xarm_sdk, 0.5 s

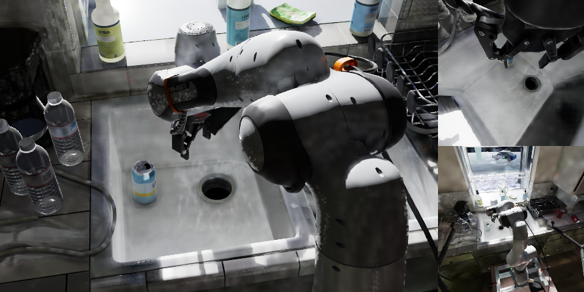R 621 148 7, 4 3 -100, 70 -72 0, 82. Camera -261 239 890, 70 -12 -71, -17 -99 0
arm.set_servo_cartesian([621.0, 148.4, 7.3, 179.9, -2.7, 44.2])
arm.set_gripper_position(799)

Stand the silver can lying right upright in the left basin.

arm.set_servo_cartesian([547.8, -28.4, 59.1, 175.6, -2.8, 11.1])
arm.set_gripper_position(850)
